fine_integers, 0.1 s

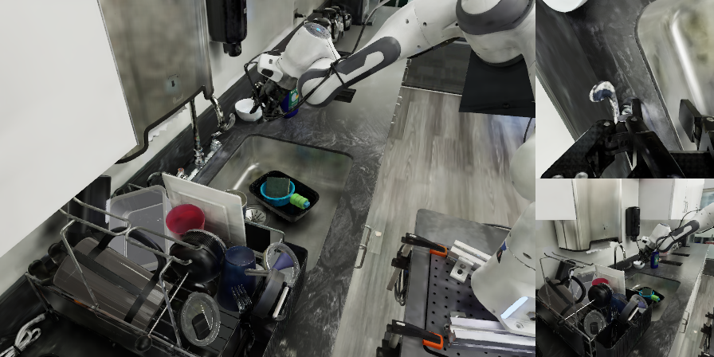R 726 -336 133, 53 -5 -85, -77 40 -50, 40. Camera 308 590 705, 29 -71 -63, -92 -38 0
72614,-33600,13284,-14369,22354,-4692,4020

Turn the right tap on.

77193,-35337,13762,-13378,21959,-4396,4047
